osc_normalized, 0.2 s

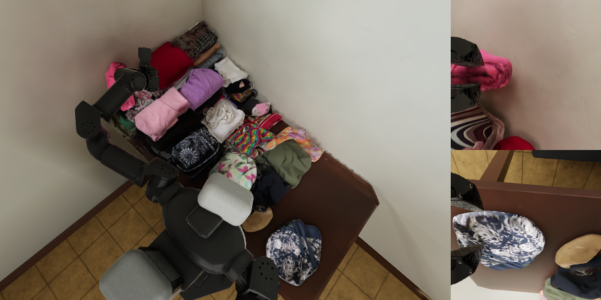R 46 -361 90, 76 10 -64, 64 9 76, 50. L 245 823 414, -10 93 -36, 77 -16 -62, 19. Camera 4 -98 1250, 30 28 -91, 68 -73 0

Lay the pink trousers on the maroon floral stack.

[0.000, -0.003, 0.000, 0.000, 0.000, 0.000, -0.08, 0.178, -0.050, -0.047, 0.036, 0.138, -0.040, 1.00]
